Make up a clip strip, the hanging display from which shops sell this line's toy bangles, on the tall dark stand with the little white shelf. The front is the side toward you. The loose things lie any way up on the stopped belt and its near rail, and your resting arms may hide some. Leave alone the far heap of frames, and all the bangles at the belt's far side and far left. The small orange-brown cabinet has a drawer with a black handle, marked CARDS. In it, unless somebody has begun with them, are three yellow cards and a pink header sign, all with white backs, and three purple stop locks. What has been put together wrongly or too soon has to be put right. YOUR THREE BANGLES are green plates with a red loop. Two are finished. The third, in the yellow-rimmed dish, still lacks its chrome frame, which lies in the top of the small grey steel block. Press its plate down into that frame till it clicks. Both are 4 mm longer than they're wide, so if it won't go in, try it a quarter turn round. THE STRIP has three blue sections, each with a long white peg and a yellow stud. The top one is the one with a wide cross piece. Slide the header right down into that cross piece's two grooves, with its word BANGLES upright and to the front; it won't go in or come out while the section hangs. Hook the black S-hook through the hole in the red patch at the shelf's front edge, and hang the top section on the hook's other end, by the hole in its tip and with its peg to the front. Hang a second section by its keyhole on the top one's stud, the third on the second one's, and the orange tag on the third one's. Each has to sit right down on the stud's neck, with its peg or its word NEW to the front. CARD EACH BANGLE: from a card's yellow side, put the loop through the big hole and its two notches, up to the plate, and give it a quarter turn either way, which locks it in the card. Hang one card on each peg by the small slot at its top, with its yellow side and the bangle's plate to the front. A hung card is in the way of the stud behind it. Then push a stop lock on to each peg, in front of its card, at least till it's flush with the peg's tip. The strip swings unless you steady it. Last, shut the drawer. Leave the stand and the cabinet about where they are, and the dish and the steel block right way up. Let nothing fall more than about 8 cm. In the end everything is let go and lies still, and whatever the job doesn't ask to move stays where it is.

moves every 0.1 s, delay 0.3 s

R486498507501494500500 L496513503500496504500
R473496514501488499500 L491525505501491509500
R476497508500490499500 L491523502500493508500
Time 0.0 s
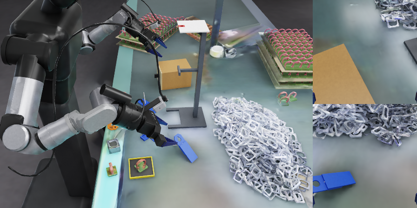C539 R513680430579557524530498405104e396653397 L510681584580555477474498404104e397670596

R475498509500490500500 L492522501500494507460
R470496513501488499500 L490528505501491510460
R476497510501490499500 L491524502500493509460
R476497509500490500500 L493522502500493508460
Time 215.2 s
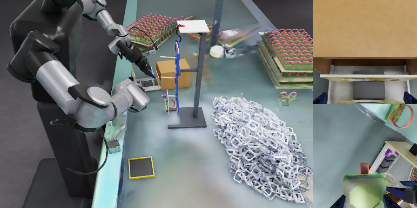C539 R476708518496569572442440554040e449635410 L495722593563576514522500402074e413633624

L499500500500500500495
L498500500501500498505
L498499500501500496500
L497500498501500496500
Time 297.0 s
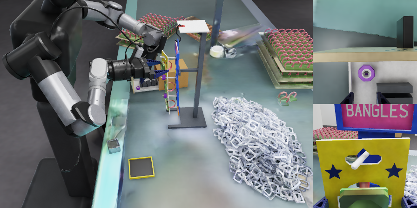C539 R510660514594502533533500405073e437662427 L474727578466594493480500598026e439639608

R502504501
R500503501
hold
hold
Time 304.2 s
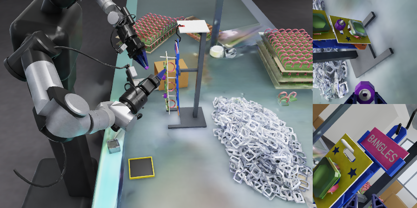C539 R507653497549479585547425454017e436628395 L486684551550558436444578526019e407604629

R509497499490491487500 L504477475488488492490
R509496502490491487500 L509481476488488492490
R509497504490491488500 L513486478488488493490
R509496506490490488500 L514487476488488493490
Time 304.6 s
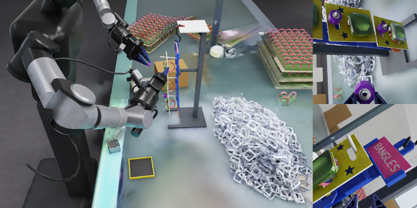C539 R510651497533484593536411472017e442622398 L490673542569540440452588503019e411608628

R508496508490490488500 L513486474488488493490
R509496509490491488500 L508484471489489493490
R508497509491492488500 L505481470490489493490
R506497505494495492500 L502486478492493496490
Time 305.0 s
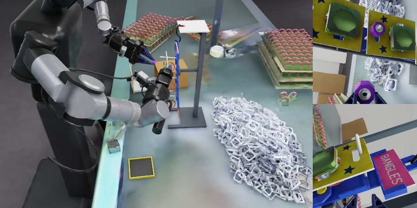C539 R513650500516494599522403490017e449618403 L496667533584522450464591480019e418626624

R503499501497498498500 L499483481493494496490e502539475
L499479482493492495490e500543469
L497479482492493496490
L498487489495496497490
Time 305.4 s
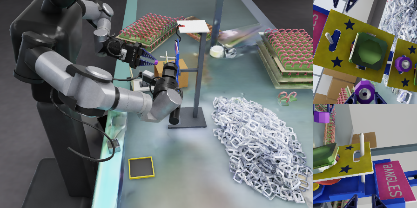C539 R515649502508501600511401501017e453616408 L498660523591509459476591466019e423646614

L499490491496496498490
L501490491497495498490e491524477
L500490490496497497490e487524478
L501493495496497498490
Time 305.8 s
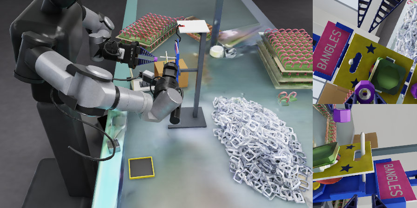C539 R515649502508502600511401501017e453616408 L497653518595501467484589456019e422659603

L500495496498497499490
L500494496498498499490
L500495495498499499490e487513487
L500495496499498498490e483514486
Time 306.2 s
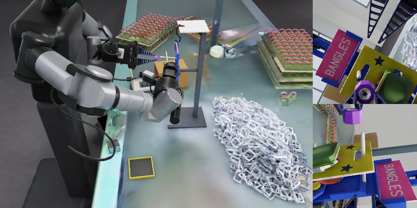C539 R515649502508502600511401501017e453616408 L497650515596496472489587452019e419666595

L501496498498498499490
L501496497498499499490
L501497498e494506493
Le494504495
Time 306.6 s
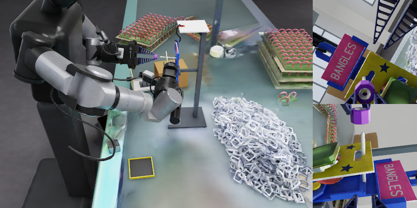C539 R515649502508502600511401501017e453616408 L497648514596494474492586450019e416670590

hold
hold
hold
R501500511
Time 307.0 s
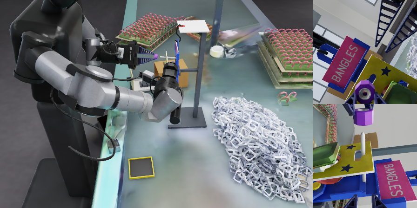C539 R515649502508502600511401501017e454616408 L497647513597493475493586449019e415671589

R502500520
R501499521
R501498511
R501498509
R502498510
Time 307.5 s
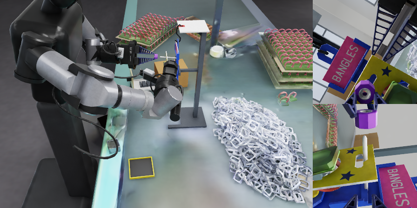C539 R516650508508502600512401501017e455616410 L498647513597493475493586449019e415671589

R501498511
R501498509
R501498505
R501498505
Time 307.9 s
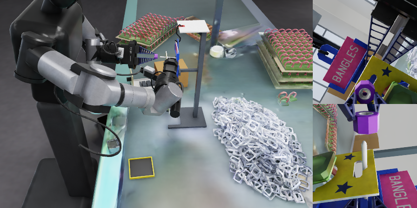C539 R516650512508502600512401501017e456617412 L498647513596493475493586449019e415671589

R501499506
R501499507
R502498507
R501498504
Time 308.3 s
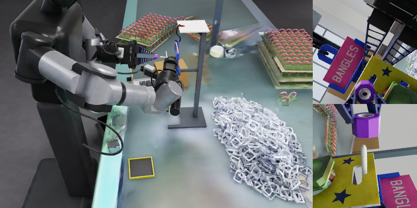C539 R516650515507502600512401501017e457617413 L498647513596493475493586449019e415671589

R501498501501500499484
R501499500501500499484
hold
hold
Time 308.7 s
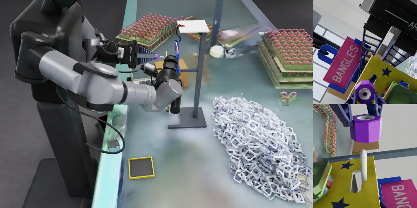C539 R516649516507502600511401501005e457617414 L498647513596493475493586449020e415671589

hold
hold
hold
hold
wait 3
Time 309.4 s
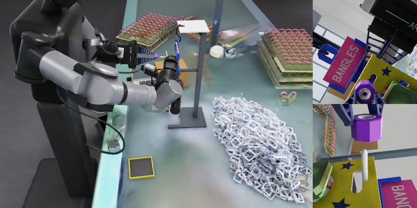C539 R516650516507501600511401501005e458618414 L498647513596493475493586449020e415671589

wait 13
L503501501501500501490
L507502502
L509501502500499501490
L508502502e497503497
L507500501e495503497
L507502501
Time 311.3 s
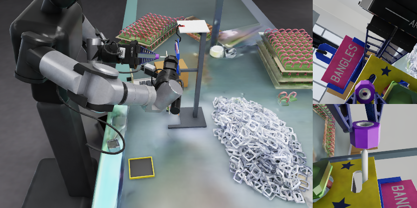C539 R516649516507501600511401500005e458618414 L500648514597495475492586449020e416671588

L507501500
L507501500
L505501500
L505501500
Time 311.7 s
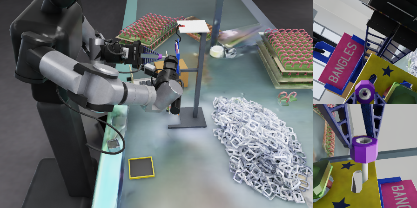C539 R517649516508501600511401500005e458618414 L502648514597495475492586450020e416672588

L506502500
L505501500
L502501500
hold
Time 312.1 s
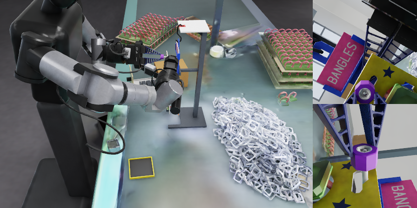C539 R517649516508501600511401500005e458618414 L505648514597495476492586449020e417671588

hold
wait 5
R500500500500500500514 L500500500501500500514
R501500500500500500511 L500500500501500500511
R501500499500500500507 L500500500500500500507
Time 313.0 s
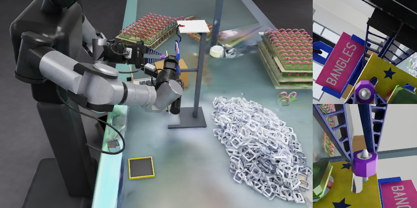C539 R516649516507501600511401500005e458618414 L505648514597495476492586449020e417671588

R501502499
hold
hold
hold
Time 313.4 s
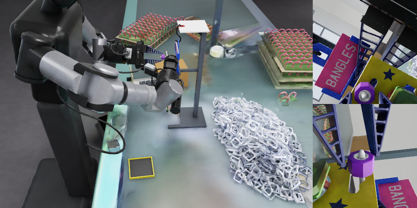C539 R516649516507501600510401500015e458618414 L505648514597495475492586450029e417671588

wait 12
R499500487 L487502505
R498499474 L474503509499500501500
R499500468500501501500 L487513516496498504500
R497501471 L505520523493496505500e479501508
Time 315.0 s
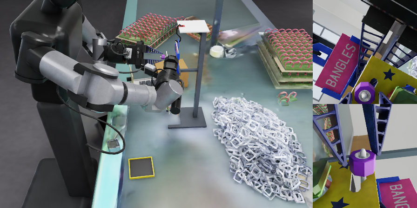C539 R516649515506501600511401500015e457617413 L503648515597494476493586450029e415671589

R497501479 L509516520495496503500e483501505
R492503480502504504500 L502518522495495504500
R485505478504507507500 L497521526493494506500
R482506477504507507500 L496523527492493507500
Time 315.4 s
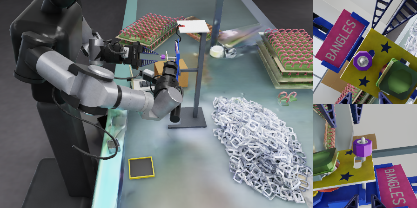C539 R515649504507501600512401500015e453616408 L501654522598498480490582443029e407671592

R482504479505506507500 L494521527492493506500
R481505478505507508500 L493521528492494506500
R481507478504508508500 L492521528492494506500e470497505
R480506478503507508500 L490520527492494506500e468497503
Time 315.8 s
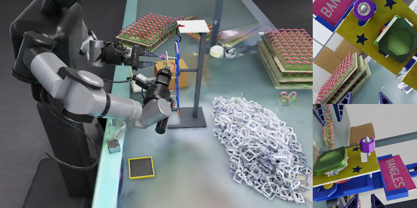C539 R509652494517496598522403492015e445615399 L499663533599504489489574433029e399671595

R479506477503507508500 L488521528491493506500
R480507476503508508500 L488519527492494506500
R479508476503508509500 L486519526493494506500
R478508476503507509500 L484519525492494505500
